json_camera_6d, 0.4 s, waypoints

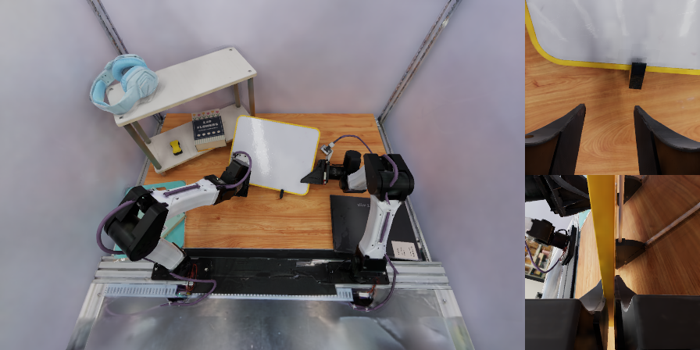R 171 18 916, -99 -8 10, 11 -3 99, 4. L -95 50 905, 11 -15 98, 98 17 -8, 42. Camera 861, -1 -51 -86
{"right": {"position": [0.171, 0.018, 0.916], "rotation": [0.072, -0.997, -0.040, 0.107, -0.032, 0.994], "gripper": 0.004}, "left": {"position": [-0.095, 0.050, 0.905], "rotation": [0.160, -0.973, -0.168, 0.982, 0.175, -0.078], "gripper": 0.042}}

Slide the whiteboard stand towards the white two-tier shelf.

{"right": {"position": [0.171, 0.018, 0.916], "rotation": [0.072, -0.997, -0.038, 0.107, -0.030, 0.994], "gripper": 0.000}, "left": {"position": [-0.072, 0.056, 0.910], "rotation": [0.166, -0.974, -0.153, 0.977, 0.184, -0.108], "gripper": 0.040}}
